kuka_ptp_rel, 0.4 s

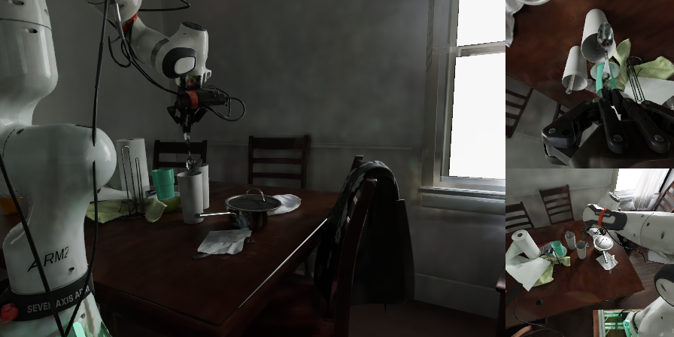R joints 43 1 -15 -118 33 139 -63, 541 361 341, 17 49 -86, -95 32 -1, 15. Camera -128 -609 430, 70 69 -20, 70 -72 -5

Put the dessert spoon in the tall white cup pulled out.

PTP_REL {A1 -0.07, A2 0.45, A3 -0.10, A4 0.47, A5 1.32, A6 -0.36, A7 -0.40}
GRIP(0.0)
